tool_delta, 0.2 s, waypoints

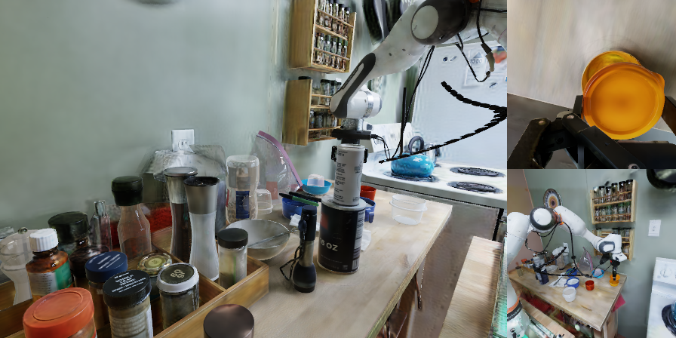R 402 245 1099, 0 100 0, -88 0 48, 78. Camera 313, 0 22 98, 100 -2 0

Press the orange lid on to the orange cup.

R505498509500500500477
